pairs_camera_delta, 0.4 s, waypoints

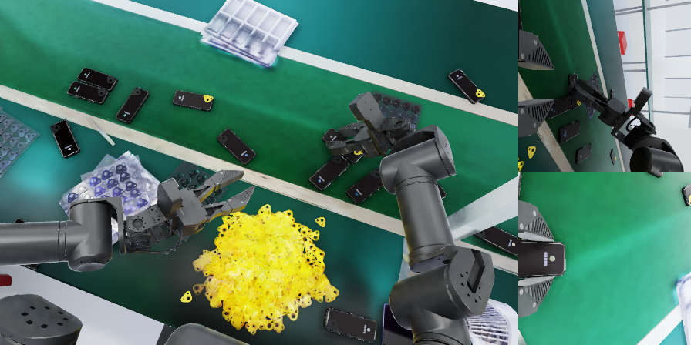R 210 -91 1043, -43 -6 90, 68 -68 27, 46. L -34 25 863, 78 -39 48, 57 76 -31, 37. Camera 950, 0 -37 -93

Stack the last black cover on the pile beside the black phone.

R: position x=-8 y=-22 z=-51 rotation rx=-1.1 ry=+0.1 rz=+6.7 grip=-46 | L: position x=+0 y=+0 z=+0 grip=-1
